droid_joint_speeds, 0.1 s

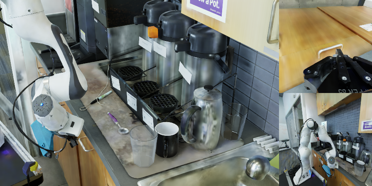R joints -11 13 -43 -156 77 133 -109, 272 -218 103, 49 35 -80, 14 87 47, 0. Camera -307 -1317 973, 56 67 -48, 77 -64 -1

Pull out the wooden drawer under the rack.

[-0.13, 0.28, 0.18, -0.09, 0.95, -0.47, -1.19, 1.00]
